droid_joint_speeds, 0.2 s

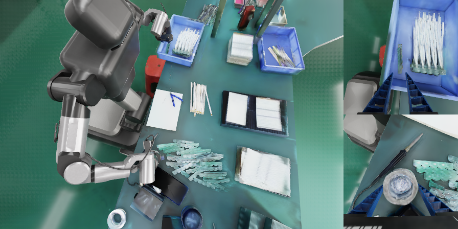R joints -17 -68 35 -96 101 -70 -10, 250 -315 35, -14 24 -96, 87 50 0, 90. L joints 40 39 18 -143 20 100 -13, 78 491 135, -6 47 -88, 99 13 1, 32. Camera 404 -400 1038, -11 36 -93, 95 30 0

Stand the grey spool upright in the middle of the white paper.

[0.01, -0.13, -0.06, -0.17, -0.08, -0.06, 0.09, 0.52, 0.00, 0.00, 0.00, 0.00, 0.00, 0.00, 0.00, 0.67]
